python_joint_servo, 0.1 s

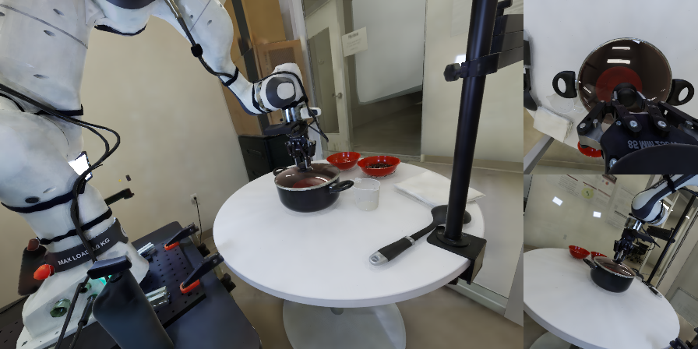R joints -11 31 8 -108 -7 139 2, 636 -30 156, -1 0 -100, 0 100 0, 45. Camera 128 -522 399, 51 80 -33, 77 -59 -23
arm.servo_j([-0.185, 0.545, 0.146, -1.883, -0.121, 2.428, 0.041])
arm.gripper.move(0.045)

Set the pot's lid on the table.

arm.servo_j([-0.187, 0.539, 0.147, -1.880, -0.120, 2.419, 0.039])
arm.gripper.move(0.005)
